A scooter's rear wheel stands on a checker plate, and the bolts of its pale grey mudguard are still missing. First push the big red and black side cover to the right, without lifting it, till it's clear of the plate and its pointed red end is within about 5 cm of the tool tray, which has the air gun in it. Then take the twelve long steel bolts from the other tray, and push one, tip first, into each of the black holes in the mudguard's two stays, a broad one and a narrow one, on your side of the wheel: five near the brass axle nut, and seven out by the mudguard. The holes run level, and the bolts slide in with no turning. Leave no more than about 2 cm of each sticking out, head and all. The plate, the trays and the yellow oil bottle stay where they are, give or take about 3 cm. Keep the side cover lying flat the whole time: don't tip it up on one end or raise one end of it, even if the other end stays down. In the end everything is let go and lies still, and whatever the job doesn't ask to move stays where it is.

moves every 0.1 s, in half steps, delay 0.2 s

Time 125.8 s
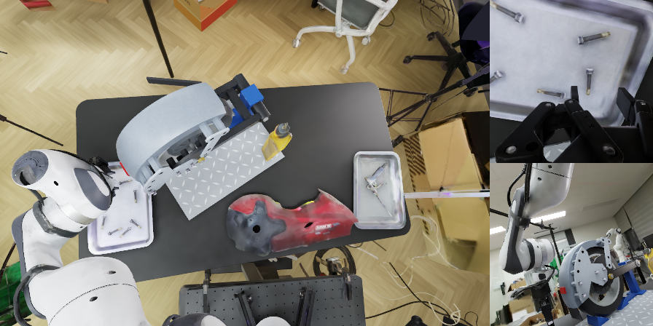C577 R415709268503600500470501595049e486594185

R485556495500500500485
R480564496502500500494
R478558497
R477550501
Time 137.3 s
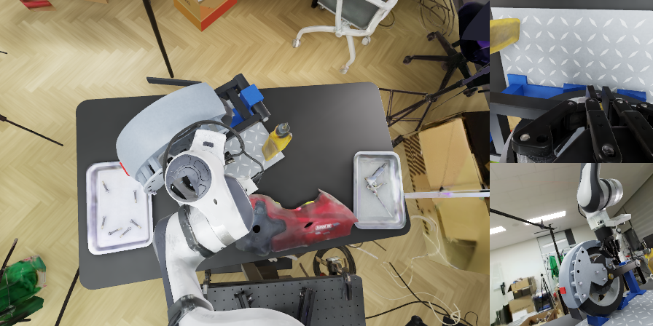C577 R499673275512597520419521446012e530548169

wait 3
R496498501
R493496503
R490496506
R490496508
R489498514
R488498520
R488498520
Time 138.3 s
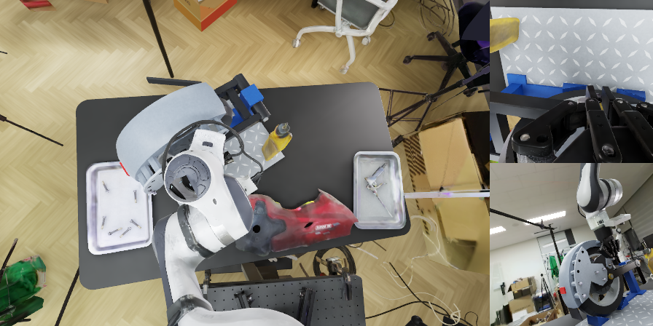C577 R498673275512597520419521445012e530548170

R484500525
R481500529
R481500529
R482502527
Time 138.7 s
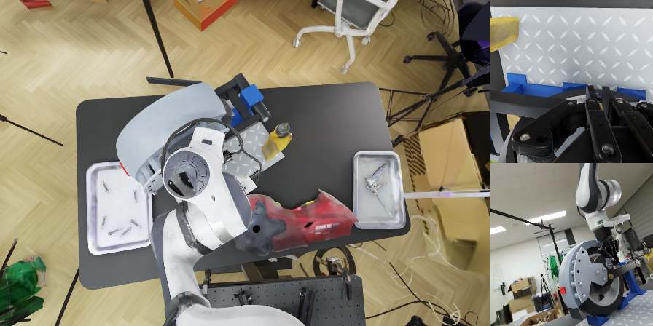C577 R498672276512597519419521446012e529548170

R482502527
R482502525
R485502523
R488500520
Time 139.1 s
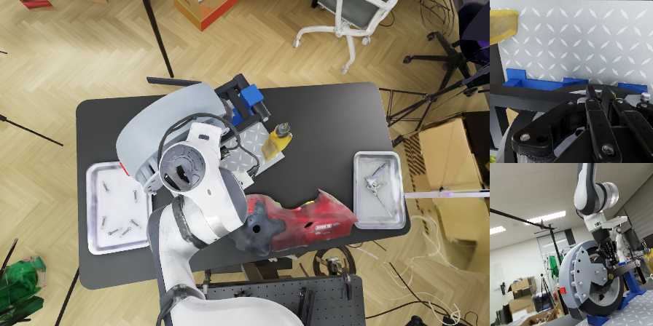C577 R496672279512597520419521446012e528550172

R491500514
R494500511
R496500507
R497502505
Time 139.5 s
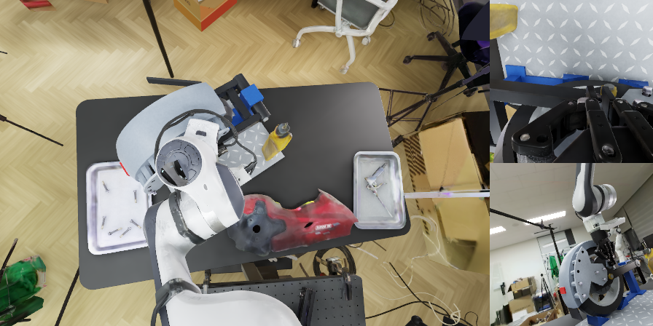C577 R494673281512597520419521446012e526551173

R497502505
R497502503
hold
hold
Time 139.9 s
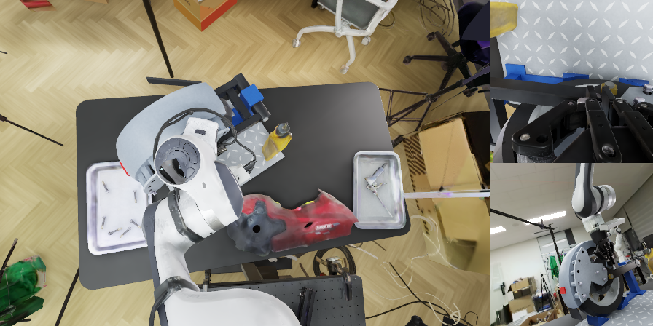C577 R494673282512597520419521445012e526551174

hold
hold
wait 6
R500500498500500500514
R502500498500500500513
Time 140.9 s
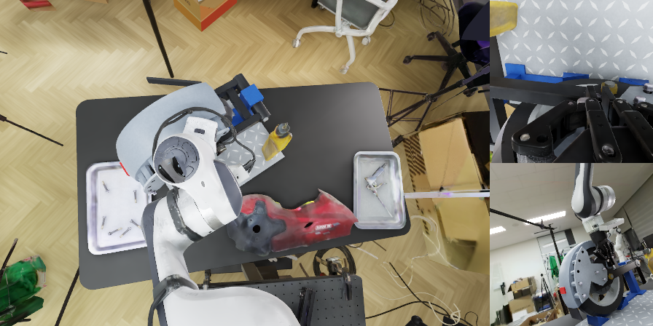C577 R494673282512597520419521445012e526551174

R503500495500500500513
R506500491500500500506
R519500471
R531500450
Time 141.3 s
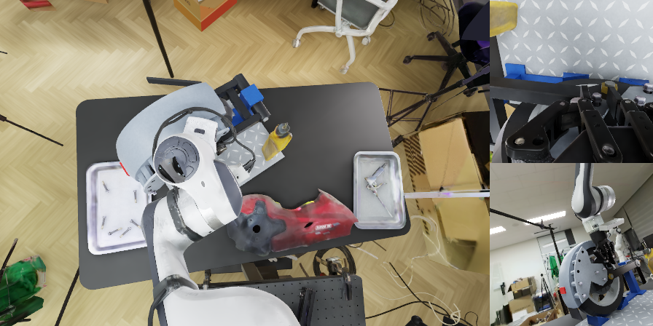C577 R494673282512597520419521446026e526551174

R533502423
R531498406
R506496399505500503500
R481498398507500504500
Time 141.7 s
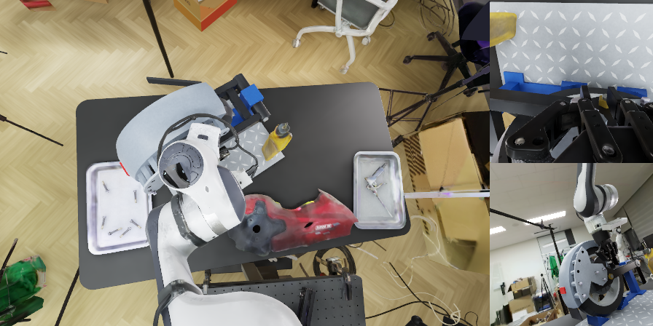C577 R497675277513598518419521445026e527550172

R458502401507502504500
R444506408507502504500
R436508417505502503500
R435510422505502505500
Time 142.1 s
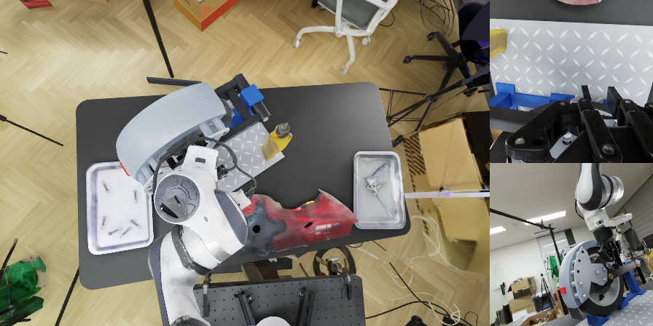C577 R495676266513598518420521444026e531547167

R434510426503504505500
R433512430503504507500
R431512434501506506500
R428514435499506506500
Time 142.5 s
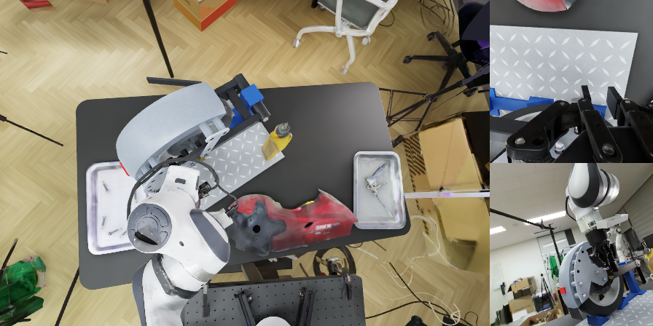C577 R484678254512598517420520444026e529546163

R425518441498506508500
R422522444496508507500
R420528452495508505500
R416530461495508505500
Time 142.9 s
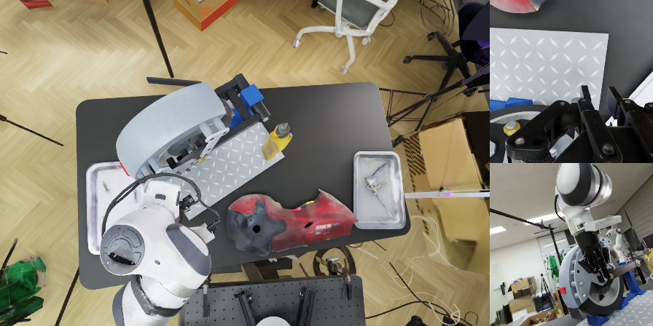C577 R473680245510598515419517444026e527546162

R409532474495508505500
R406534482495508503500
R404536491495508503500
R403536495496508501500
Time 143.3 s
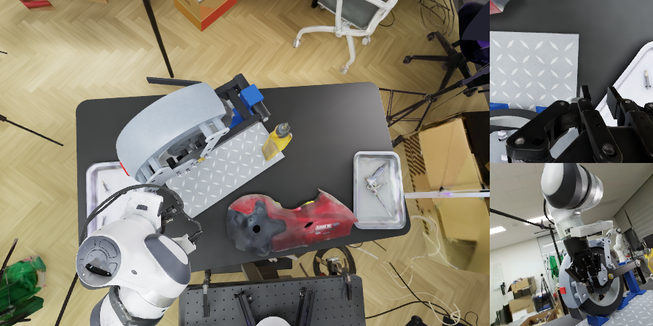C577 R463683238507599512418513444026e523547162

R403538503496508501523
R403538512496508501523
R404538520495508503521
R404538526493508503512
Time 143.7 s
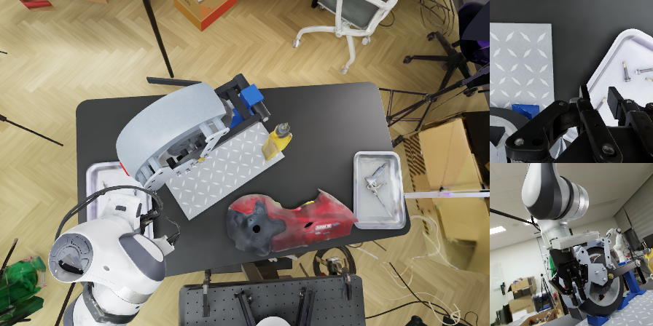C577 R447688236505600508417509445032e514553166

R405538533494508501500
R406540537494508501500
R408540546493506503500
R411540550493506503500
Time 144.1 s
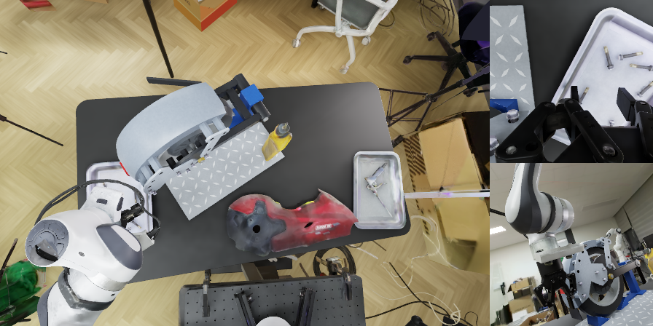C577 R434692239503600505416505446049e506560171

R414540557495506503500
R415540561495504503500
R415540563496504501500
R416538566
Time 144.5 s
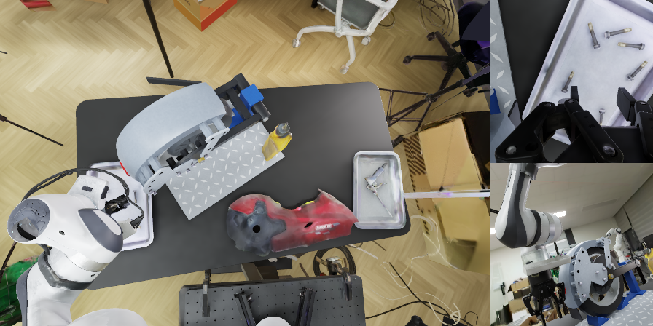C577 R423697245501600502414502448049e499569177

R436530551
R440528548
R447526544
R450522540
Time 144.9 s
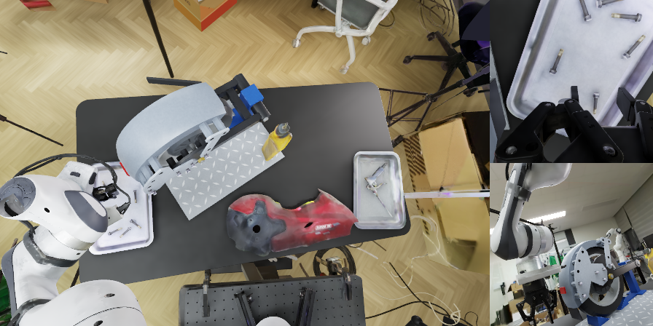C577 R413701252501600500414501449049e493580182

R458520534
R463522529
R470524524
R473524519
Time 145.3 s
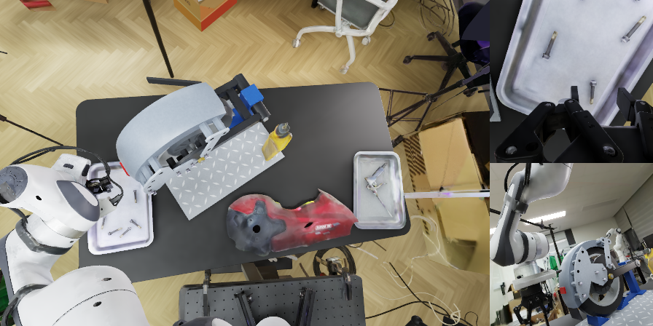C577 R408704257501600500414501449049e490588185

R478522516
R479520514
R479518514
R481518514
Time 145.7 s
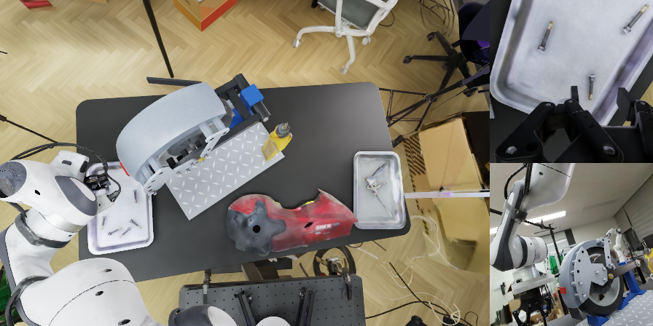C577 R405706259501600500414501449049e489593187

R483516511
R486512507
R489508506
R491504504
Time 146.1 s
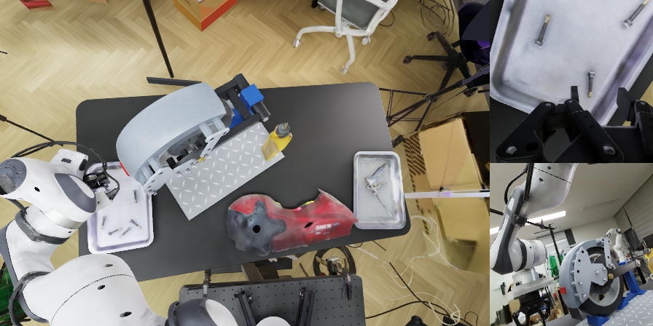C577 R403708260501600500414501449049e488597188

R493502503
R494502501
R496504501
R496504501
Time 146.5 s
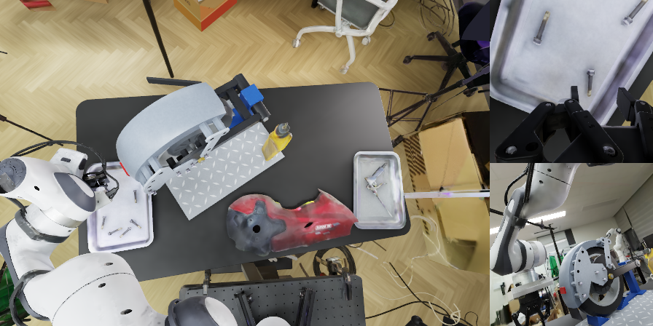C577 R403709261501600500414501449049e487598188

hold
hold
hold
hold
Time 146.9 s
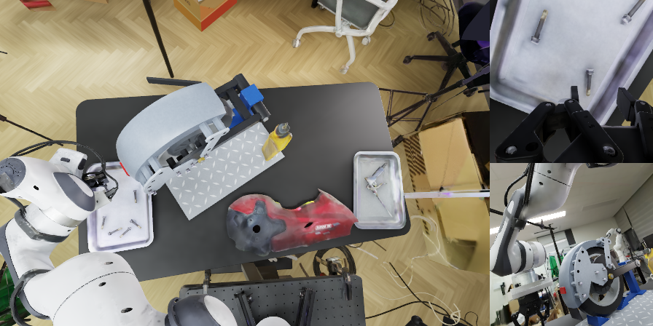C577 R402709261501600500414501449049e487599188

hold
hold
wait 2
R506518491500498500482
R511538486500496500482
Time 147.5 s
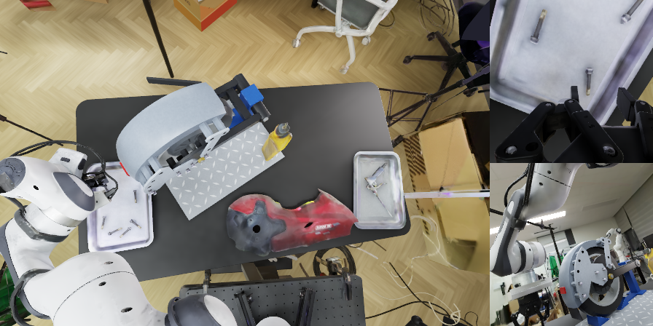C577 R402709261501600500414501450049e487599189

R514554483500496500485
R514562485502496500494
R510556490
R507546495
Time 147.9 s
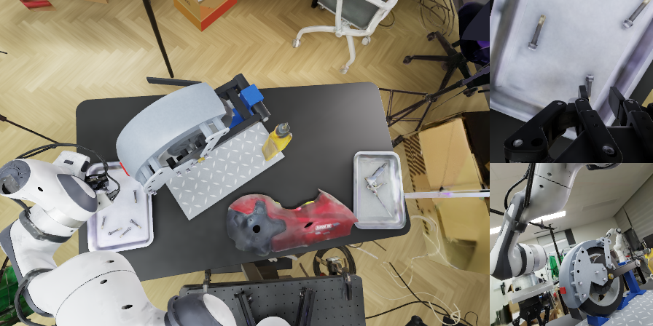C577 R403713259502600498414501450031e487601189

R505536497
R502528500
R502524500
R502518502
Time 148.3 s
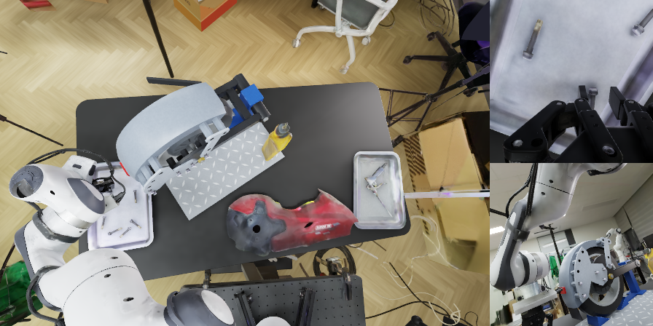C577 R404720258502600498414501449031e486603189

R502518502503496503500
R499518504503496503500
R499516504503496503500
R497514505503496505500
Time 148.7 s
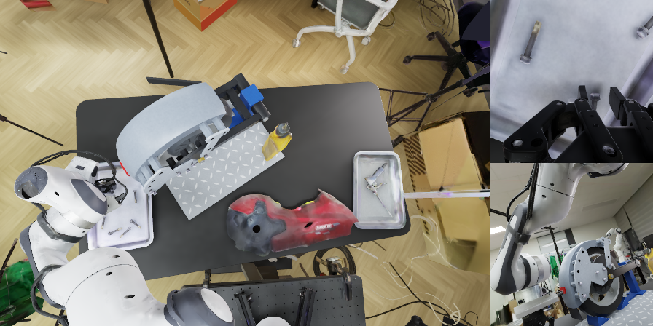C577 R404723257502600498414501449031e486605189

R496514507505496505500
R496510507505496505500
R498508508503496503500
R499506506
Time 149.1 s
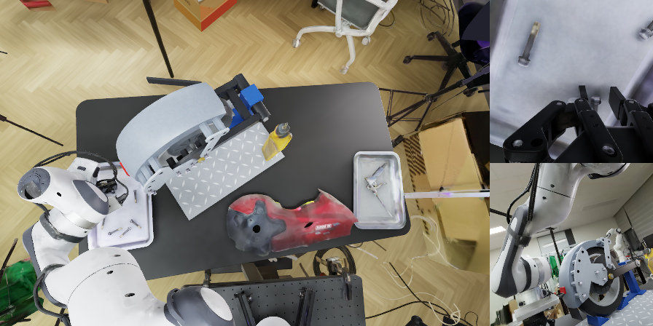C577 R404725257502600498414501449031e486606189

R499504506
R499502506
R499502506
R499502506
R499504504
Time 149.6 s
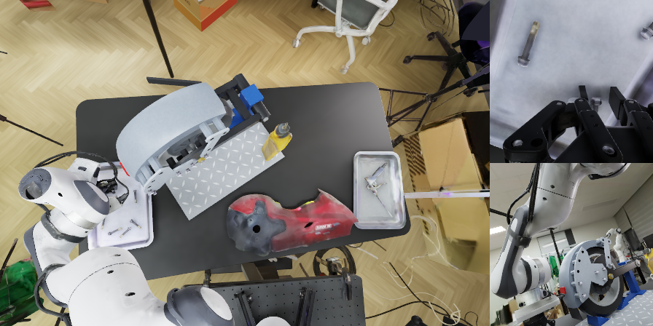C577 R404725257502600498414501449031e486606189

hold
hold
hold
hold
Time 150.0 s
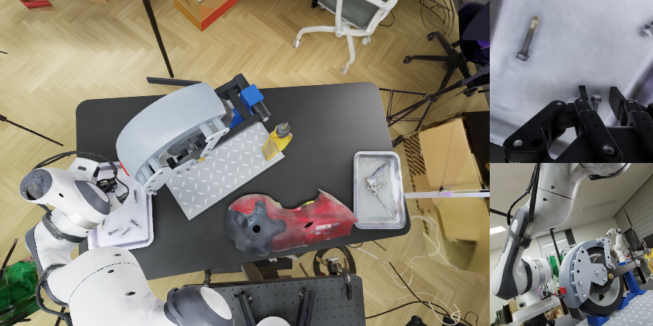C577 R404726258501600500415501448031e486606189

hold
hold
hold
hold
hold
hold
hold
hold
hold
R500496498
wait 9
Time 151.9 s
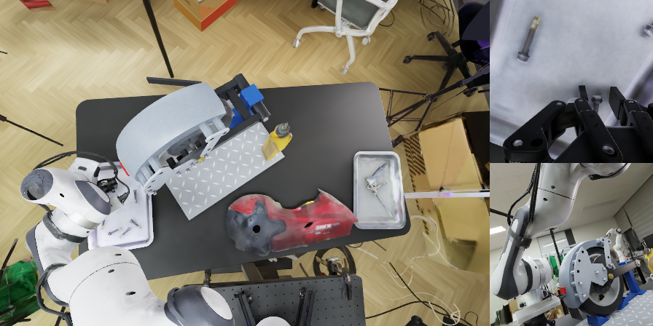C577 R404726258501600500415501448031e486606189

hold
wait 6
R500500502500500500468
R500500502500500500468
R500500502500500500471
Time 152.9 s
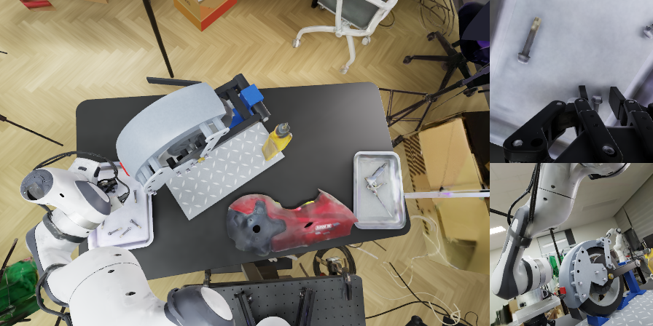C577 R404726258501600500415501448030e486606189

R500500500500500500480
R500500500500500500487
R498500500500500500487
R500500500500500500487
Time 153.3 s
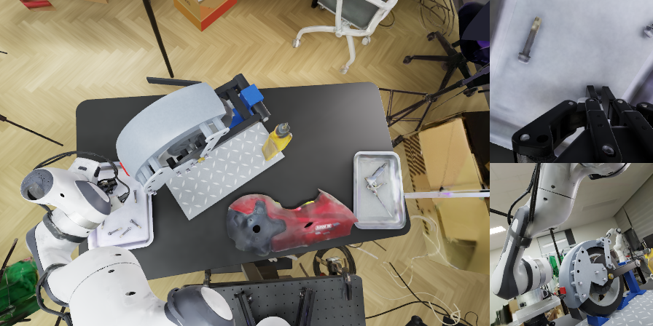C577 R404726258501600500415501448012e486606189

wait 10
R500472500
R500446498
R508422492
R518408483
R536412465498500498490
R552420450498500498490
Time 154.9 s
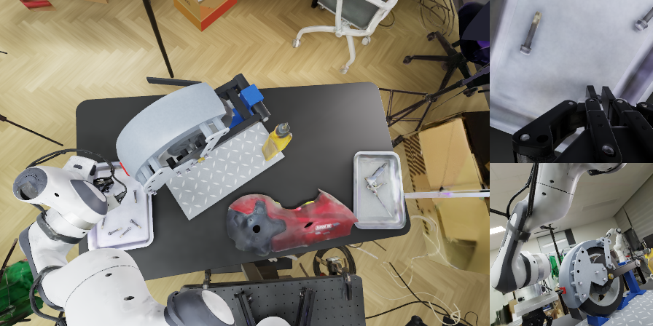C577 R403719259499600501415500448012e487601189

R567432439500498498490
R571440436
R577444437
R581446438
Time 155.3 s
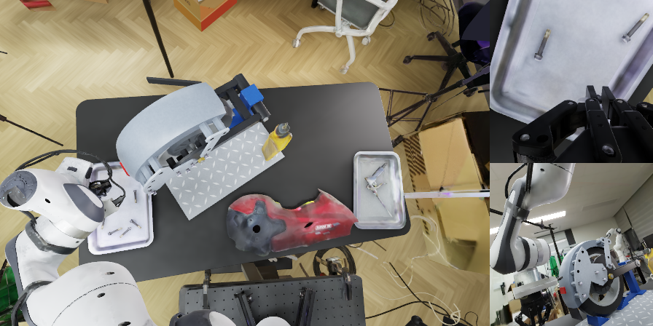C577 R407708255499600501415499448012e490588186

R584444445504498501490
R585442449
R586442453
R587440459
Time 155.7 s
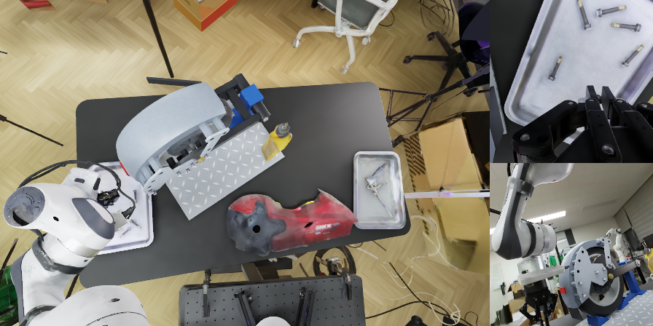C577 R417701247499600501415500447012e496574180

R587440468504500501490
R589440474
R591442479506500501490
R590442481505500503490
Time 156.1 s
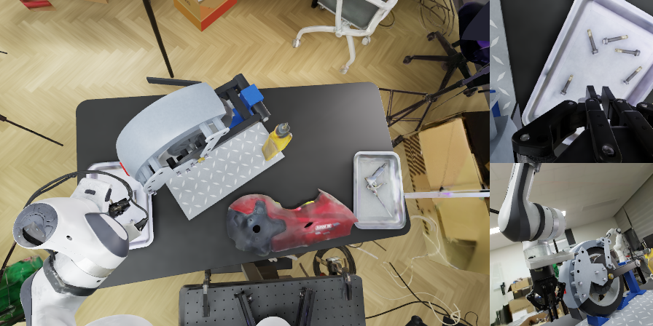C577 R427693241499600501416500446012e504563175

R588442482505500503490
R587442484505500503490
R587442488505500503490
R588442490505500503490
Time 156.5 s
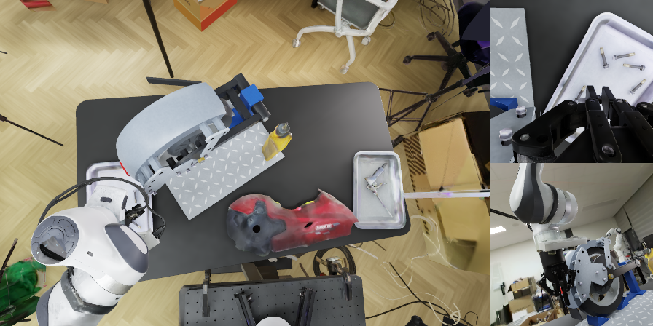C577 R439686237498600503417500445012e513554169

R587442494505500503490
R587442496505502503490
R584442498505502505490
R584442498505502505490
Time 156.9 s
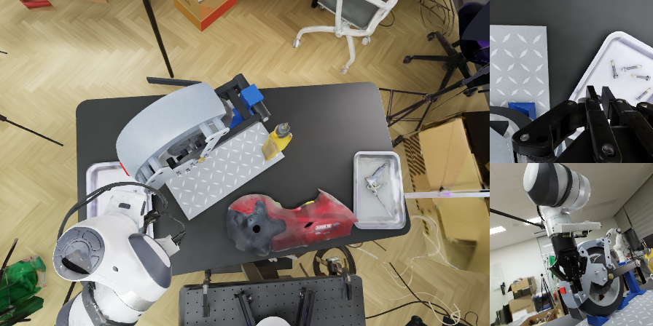C577 R451679235498600504417501444012e523548163

R574442516
R564444534
R536456553
R514470558
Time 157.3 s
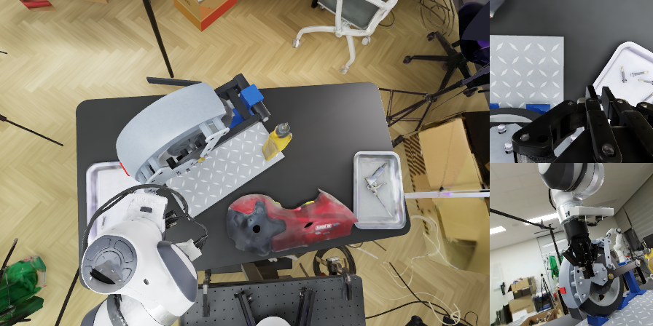C577 R463672235496600506417500444012e532543157

R495482558
R487488552
R479494551
R477498548
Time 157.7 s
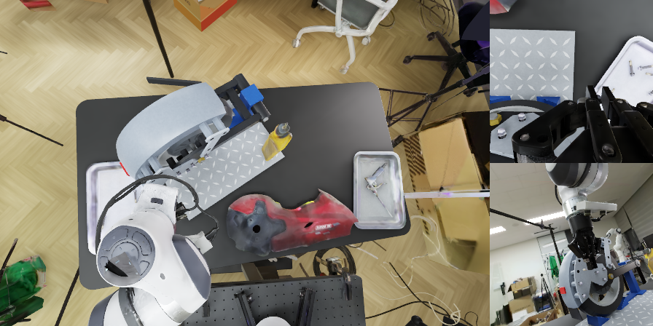C577 R467667240495600508418500443012e535543156

R477500548
R480500543
R481498541
R481498541
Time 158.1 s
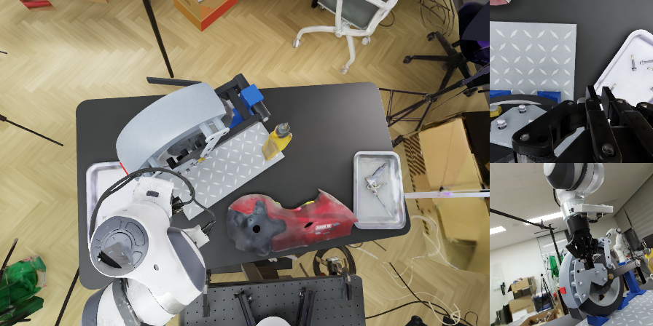C577 R465667243495600508418501443012e533543157

R484496537
R484498537
R485498533
R487498532
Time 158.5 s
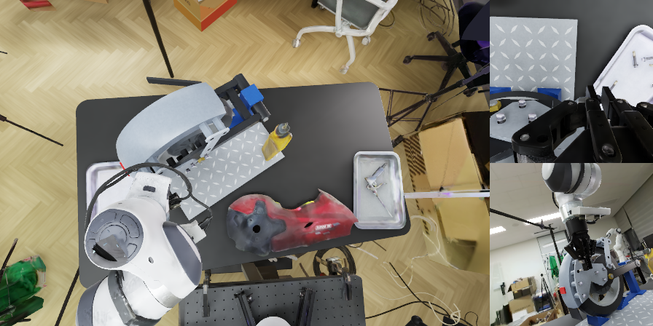C577 R463667245496600508418501443012e531544159

R488498528
R488498526
R491496525
R491496523
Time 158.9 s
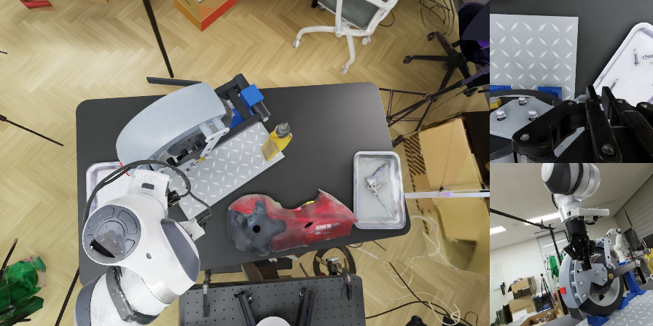C577 R463667247496600508418501443012e530545160

R489496522
R490498516
R492500508
R496500501
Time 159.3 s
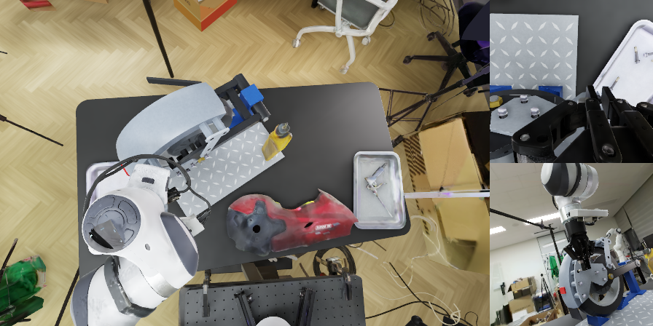C577 R462667249496600507417500444012e529545161

hold
R499498496
R499496496
R501498496
